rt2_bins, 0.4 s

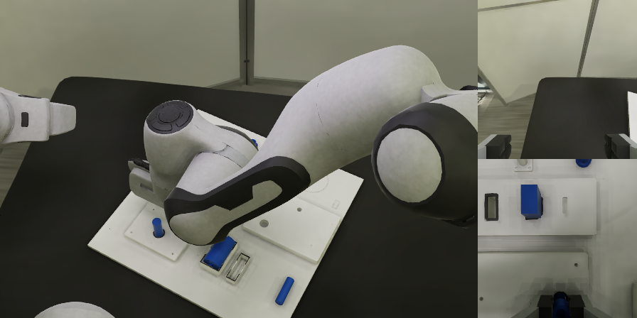R 438 214 33, 0 0 -100, -41 -91 0, 12. L 518 482 209, 71 0 -71, 0 -100 0, 76. Camera -125 64 955, 61 5 -79, 9 -100 0

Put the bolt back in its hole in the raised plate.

0 128 126 159 127 128 128 255 128 128 128 128 128 128 0
